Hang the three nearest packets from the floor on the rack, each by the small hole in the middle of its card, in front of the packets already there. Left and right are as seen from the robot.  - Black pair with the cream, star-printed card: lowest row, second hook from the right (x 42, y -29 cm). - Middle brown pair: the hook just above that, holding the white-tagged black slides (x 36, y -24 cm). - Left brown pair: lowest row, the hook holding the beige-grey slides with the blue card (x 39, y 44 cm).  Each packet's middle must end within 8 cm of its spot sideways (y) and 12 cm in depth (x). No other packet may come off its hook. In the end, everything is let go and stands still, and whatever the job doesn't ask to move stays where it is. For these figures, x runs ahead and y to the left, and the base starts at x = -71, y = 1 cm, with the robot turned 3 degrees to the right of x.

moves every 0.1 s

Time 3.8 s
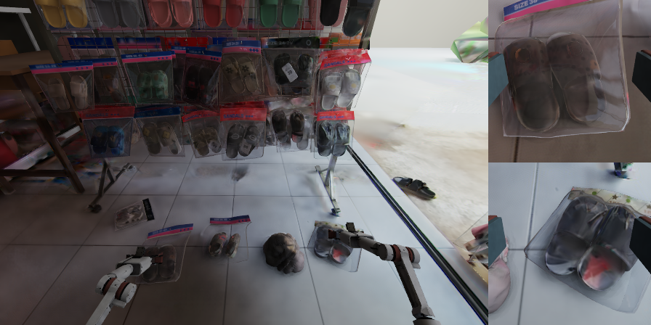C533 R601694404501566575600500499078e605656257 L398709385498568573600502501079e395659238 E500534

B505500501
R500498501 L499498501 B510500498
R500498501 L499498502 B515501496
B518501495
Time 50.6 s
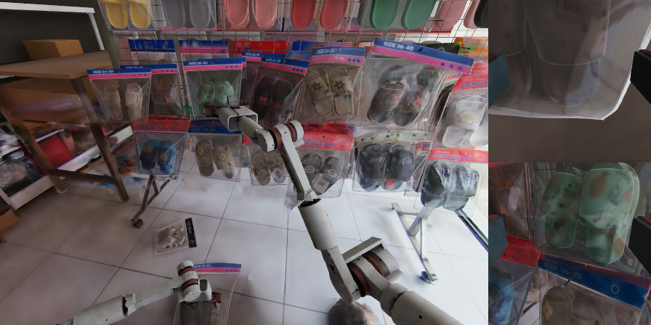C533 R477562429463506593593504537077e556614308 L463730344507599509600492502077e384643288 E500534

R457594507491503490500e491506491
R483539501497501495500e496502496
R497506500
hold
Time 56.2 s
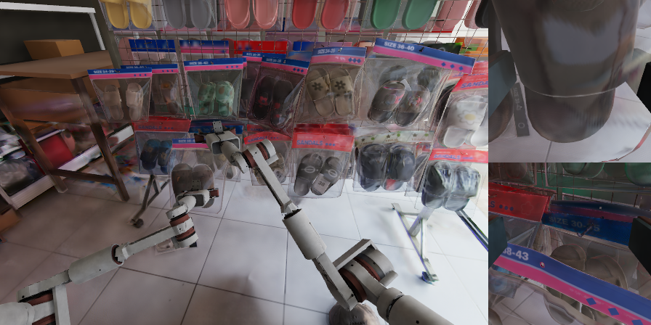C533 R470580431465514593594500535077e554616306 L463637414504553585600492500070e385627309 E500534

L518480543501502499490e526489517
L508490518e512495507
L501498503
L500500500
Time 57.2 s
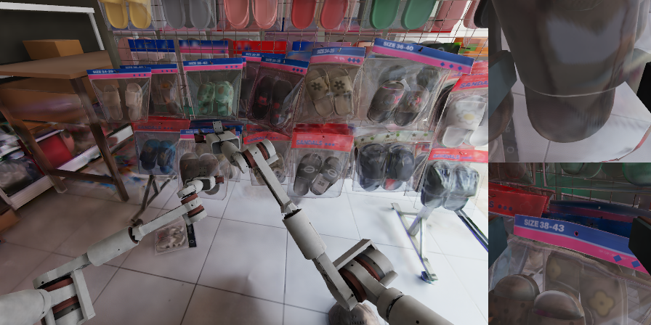C533 R470580431465514593594500535077e554616306 L465637428506553585600491499070e392623314 E500534

L499500502
hold
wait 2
L500501502
L500502504
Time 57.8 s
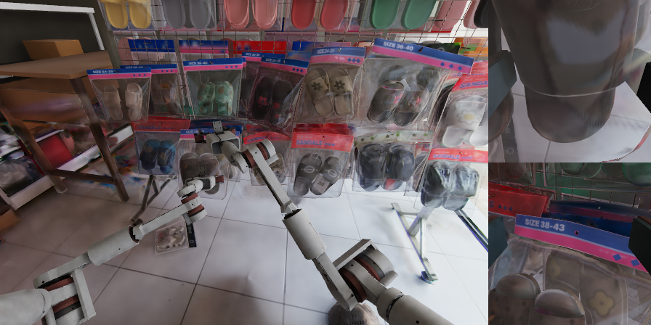C533 R470580431465514593594500535077e554616306 L465637429506553585600491499070e392623314 E500534

L499502503e508509493
L499502502e510511491
L500503502
L501504503
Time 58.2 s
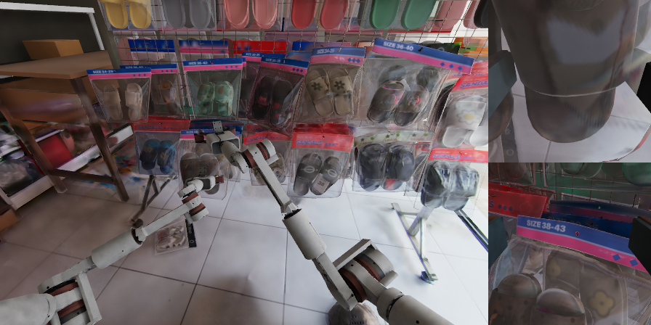C533 R470580431465514593594500535077e554616306 L465638430506553585600491499070e395626312 E500534

L500503503
L500502503e506505496
L500502503e507506495
L501502503
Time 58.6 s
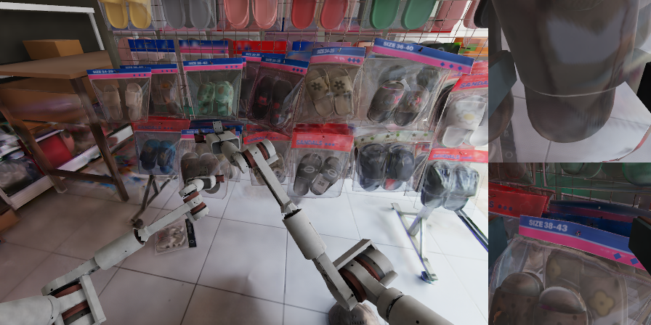C533 R470580431465514593594500535077e554616306 L465639432506553585600491499070e397627311 E500534

L501502503
L501502503
L500502504
L500501504
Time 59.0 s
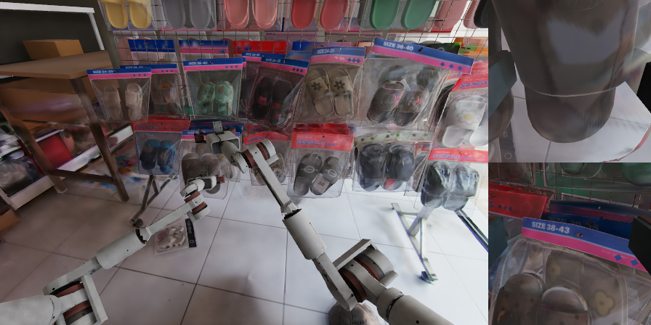C533 R470580431465514593594500535077e554616306 L466640433506553585600491499070e397626311 E500534

hold
hold
hold
hold
L500500500500500500514
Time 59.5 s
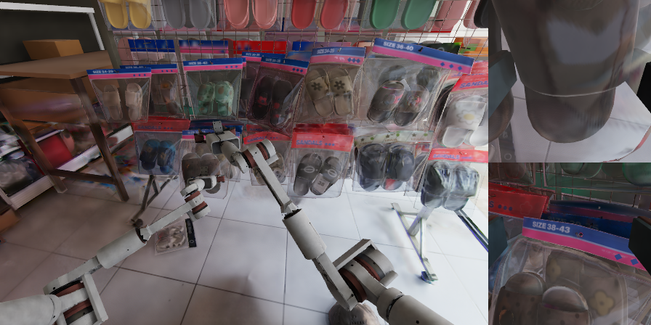C533 R470580431465514593594500535077e554616306 L466640433506553585600491499070e397626312 E500534

L500500500500500500509
L500500500500500500508
hold
hold
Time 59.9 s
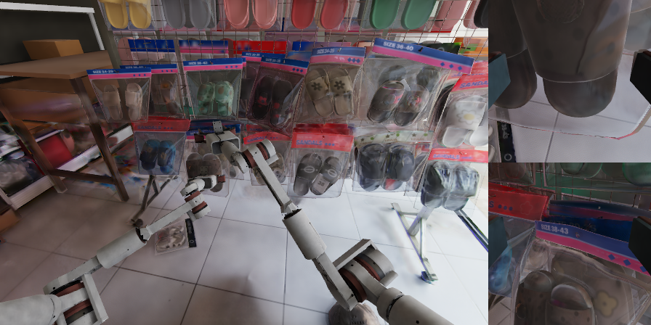C533 R470580431465514593594500535077e554616306 L466640433506552585600491499077e397626312 E500534

hold
hold
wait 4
L500494491e497503497
L499482473e494506493
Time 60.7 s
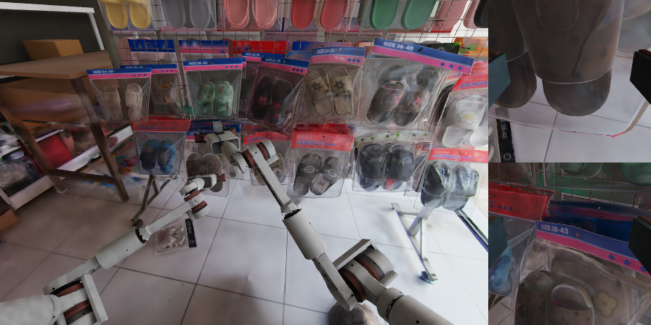C533 R470580431465514593594500535077e554616306 L466636430506552585600490499077e397627311 E500534

L498474460e491508491
L498482466e492507492
L500493486e496504496
L500499498
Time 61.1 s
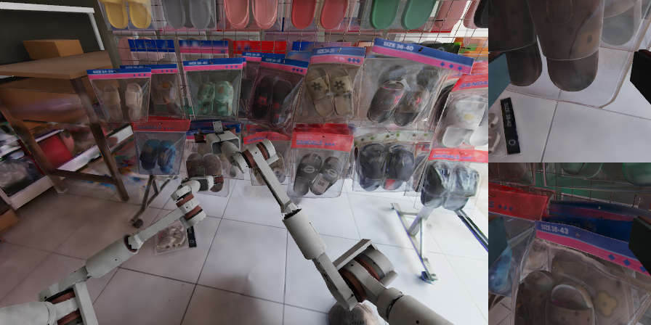C533 R470580431465514593594500535077e554616306 L466630420507552585599490498077e395629309 E500534

hold
hold
hold
hold
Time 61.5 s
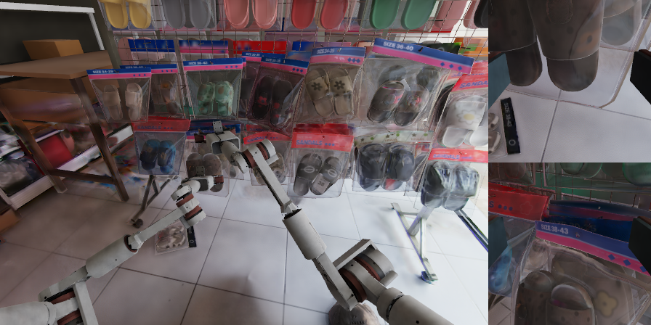C533 R470580431465514593594500535077e554616306 L466630420507552585599490498077e395629309 E500534

hold
hold
hold
hold
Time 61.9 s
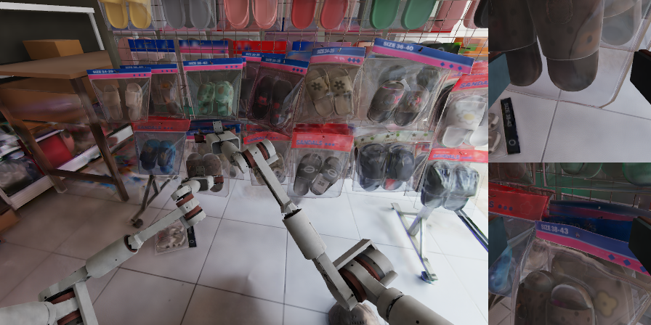C533 R470580431465514593594500535077e554616306 L466630420507552585599490498077e395629309 E500534

hold
hold
hold
hold
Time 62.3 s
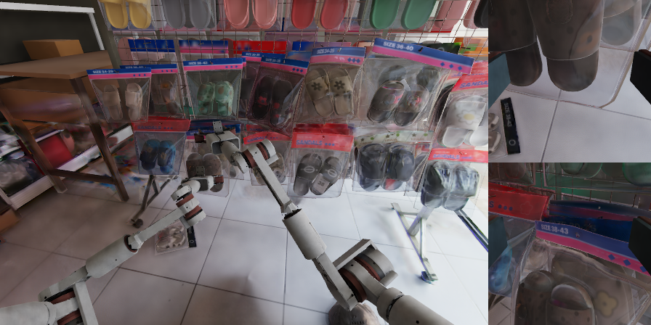C533 R470580431465514593594500535077e554616306 L466630420507552585600490498077e395629309 E500534

done
